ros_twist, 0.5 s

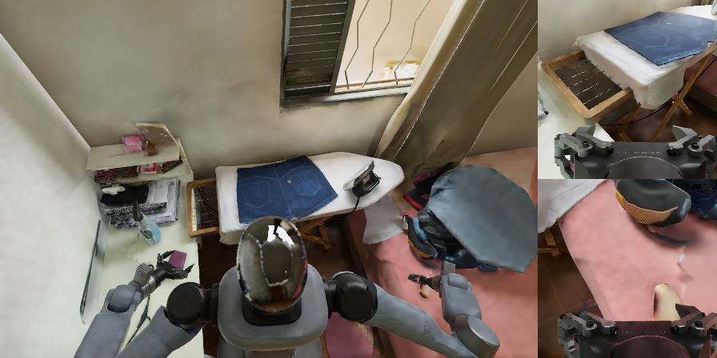R 153 -717 82, 30 -6 -95, -35 -94 -5, 103. L 253 329 330, 65 -45 -62, -57 -82 0, 103. Camera -152 16 1485, 55 -4 -83, -7 -100 0

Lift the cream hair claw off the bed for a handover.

right_twist: {linear: {x: -0.077, y: -0.029, z: -0.018}, angular: {x: -0.05, y: 0.08, z: -0.12}}
right_gripper: {position: 0.103}
left_twist: {linear: {x: 0.000, y: 0.000, z: 0.000}, angular: {x: 0.00, y: 0.00, z: 0.00}}
left_gripper: {position: 0.103}
